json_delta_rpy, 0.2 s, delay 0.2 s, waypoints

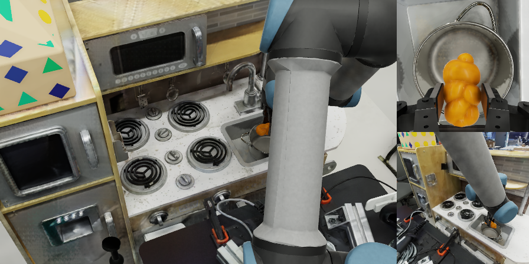R 616 -163 119, 0 0 -100, -100 9 0, 37. Camera -173 359 1121, 62 -23 -75, -35 -94 0

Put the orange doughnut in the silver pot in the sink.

{"arm": {"position": {"x": -1.5, "y": -9.6, "z": -4.9}, "rotation": {"roll": 0.0, "pitch": 0.0, "yaw": 0.7}, "grip": 0.00}}
